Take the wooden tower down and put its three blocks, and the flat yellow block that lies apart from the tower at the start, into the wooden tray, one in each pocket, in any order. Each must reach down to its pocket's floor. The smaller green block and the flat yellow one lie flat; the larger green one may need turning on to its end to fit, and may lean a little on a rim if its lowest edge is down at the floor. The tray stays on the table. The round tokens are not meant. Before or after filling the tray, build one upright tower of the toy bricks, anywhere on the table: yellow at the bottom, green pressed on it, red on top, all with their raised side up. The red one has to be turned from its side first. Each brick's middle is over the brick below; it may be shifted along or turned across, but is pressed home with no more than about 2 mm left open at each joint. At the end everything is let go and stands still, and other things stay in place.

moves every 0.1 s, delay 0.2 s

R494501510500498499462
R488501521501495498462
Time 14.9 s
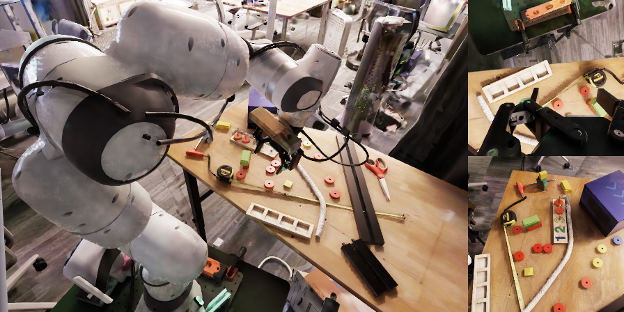C542 R524643399467594498436480575083e461541323

R477503541502491496466
R469504557503487494476
R464505569504486494486
R462505574504485493495
R463504576504485494500
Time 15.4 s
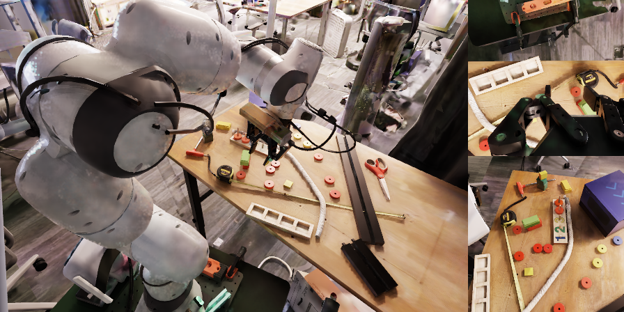C542 R515644411472596496427482565045e461541326

R465503577504485494500
R465503578504485494500
R466503579504486494500
R466504579503486494500
R466504580503485493500
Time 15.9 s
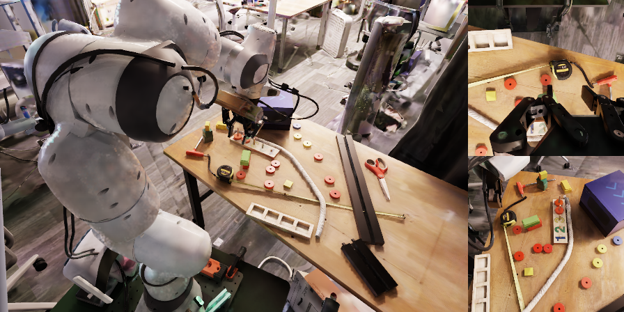C542 R500646437481598495413486547045e463541336

R467504580503485493500
R468504580503484492500
R469505581503484492500
R469505581503484492500
R470505579503485492500
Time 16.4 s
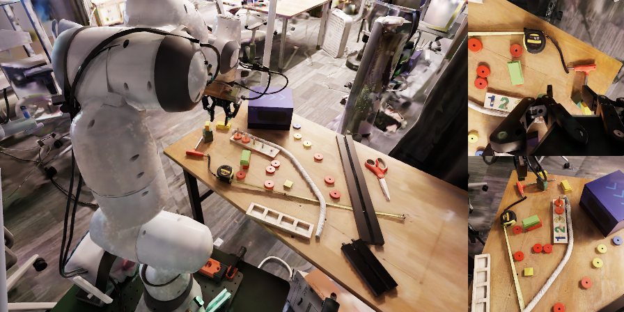C542 R485647462489599496404491528045e465544352

R471504577503486492500
R477503565503489493500
R483502554503492495500
R493500536501495497500
R500498523501498498500
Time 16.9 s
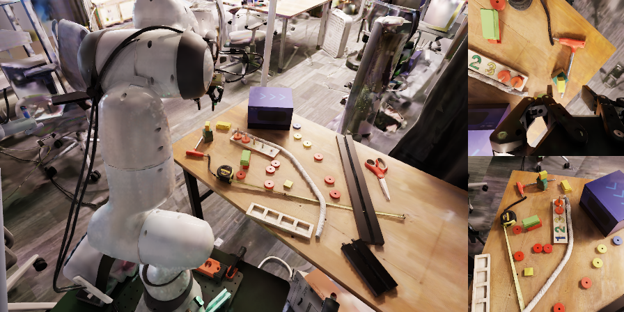C542 R472650485498600499400498510045e465550368

R504497513
R504496507
R504496505
R503496504
R503497503
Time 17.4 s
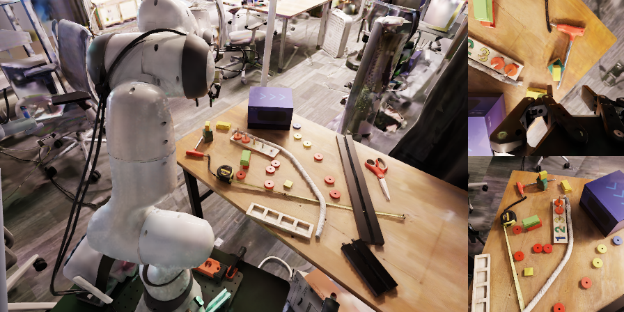C542 R472650490498600500400498508045e465553373

R501498502
R500500501
hold
hold
hold
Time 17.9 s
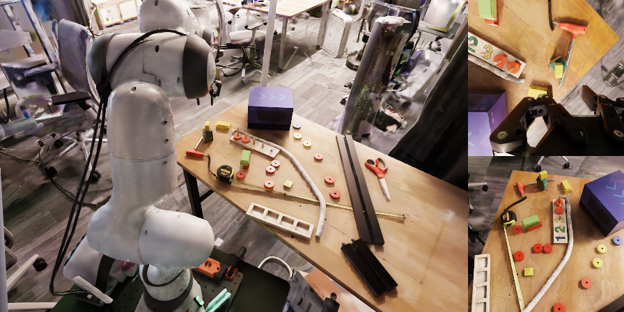C542 R473649491499600500400499507045e465554373

hold
hold
hold
hold
R501509498500500500490
R501519498500500500490
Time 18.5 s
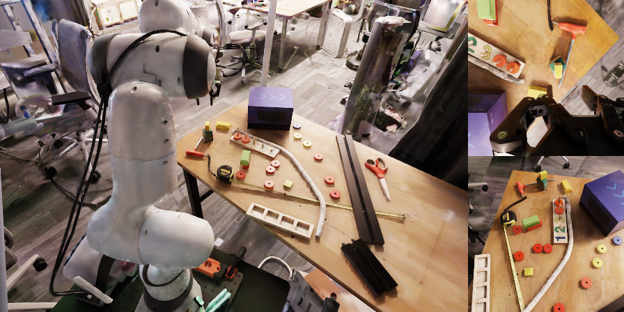C542 R472649491499600500400499508045e466554374

R501534497500499500494
R501546497
R501548498
R501544499
R501538499
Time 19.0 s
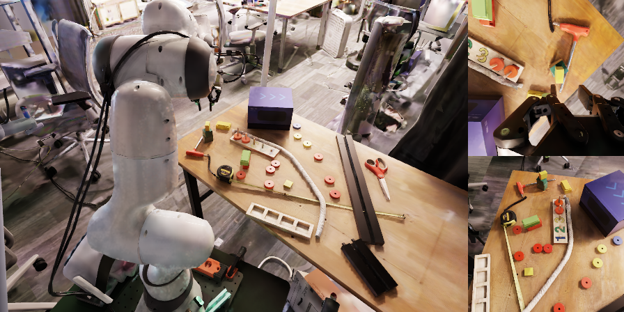C542 R472659491499600497400499507035e466556376

R502533500503499499500
R502529500503499499500
R502528499
R501520499
R502512499
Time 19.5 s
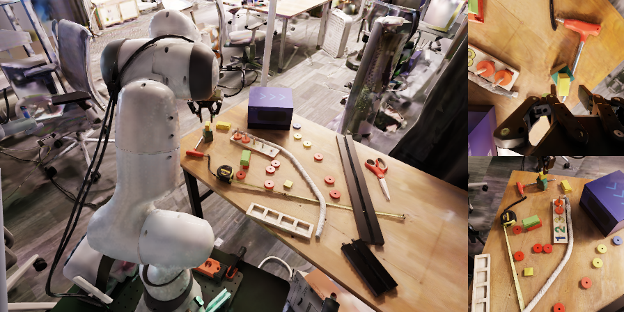C542 R472671491499600497400500506035e467559380

R502506500
R502502500503500500500
R502502500503500500500
R502502499503500500500
R502502498
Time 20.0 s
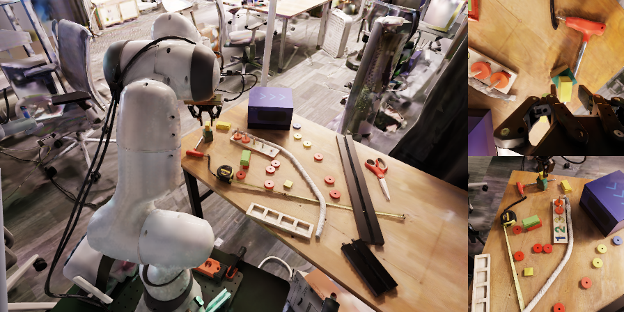C542 R472674491499600497400500506035e467560381

R502501497
R501499496
R501497497
R500496497
R500496498
